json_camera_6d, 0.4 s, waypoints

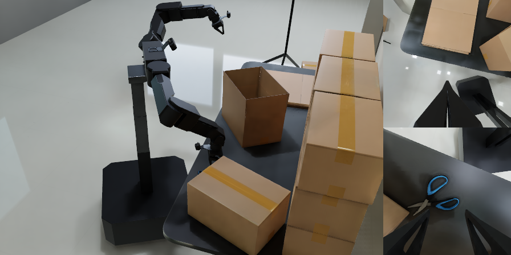R 105 178 1926, -16 82 55, -4 -56 83, 70. L 207 -634 2507, 50 74 46, -8 57 -82, 0. Base. Camera 1297, 0 -83 -56
{"right": {"position": [0.105, 0.178, 1.926], "rotation": [-0.986, -0.116, -0.121, -0.036, -0.560, 0.828], "gripper": 0.070}, "left": {"position": [0.207, -0.634, 2.507], "rotation": [0.863, -0.372, -0.341, -0.080, 0.566, -0.821], "gripper": 0.000}, "base": [0.000, 0.000, 0.000]}

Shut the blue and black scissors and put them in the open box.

{"right": {"position": [0.108, 0.193, 1.916], "rotation": [-0.918, -0.268, 0.294, 0.390, -0.465, 0.795], "gripper": 0.070}, "left": {"position": [0.207, -0.634, 2.507], "rotation": [0.862, -0.373, -0.342, -0.081, 0.565, -0.821], "gripper": 0.000}, "base": [0.000, 0.000, 0.000]}
